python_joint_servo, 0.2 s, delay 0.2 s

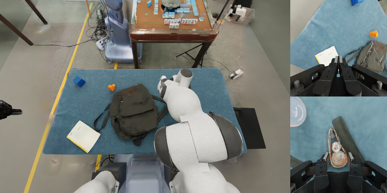R joints 33 39 -32 -115 34 144 -74, 597 -244 23, 0 -1 -100, 13 -99 1, 36. L joints 37 2 18 -110 -23 101 -22, 377 623 345, 22 -35 -91, 57 -71 41, 1. Camera 225 -18 890, 39 1 -92, 0 -100 -1
right.servo_j([0.581, 0.680, -0.564, -1.999, 0.599, 2.515, -1.292])
right.gripper.move(0.036)
left.servo_j([0.645, 0.027, 0.311, -1.926, -0.409, 1.761, -0.379])
left.gripper.move(0.001)

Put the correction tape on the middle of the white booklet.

right.servo_j([0.692, 0.502, -0.680, -2.087, 0.484, 2.427, -1.216])
right.gripper.move(0.000)
left.gripper.move(0.000)
